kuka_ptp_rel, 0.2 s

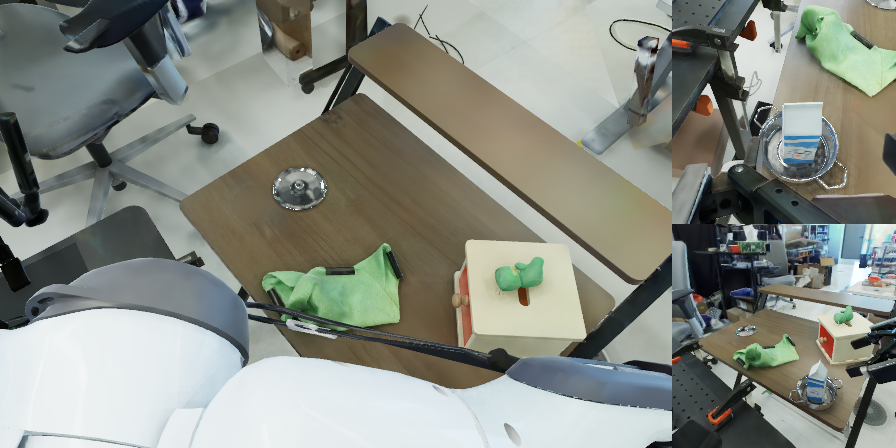R joints -37 65 -3 -56 29 75 27, 521 -262 139, -26 76 -59, 94 34 2, 88. Camera 324 -296 791, 29 45 -84, 84 -54 0

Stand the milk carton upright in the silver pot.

PTP_REL {A1 0.04, A2 -0.13, A3 -0.02, A4 -0.28, A5 0.07, A6 0.16, A7 -0.07}
GRIP(87.6)
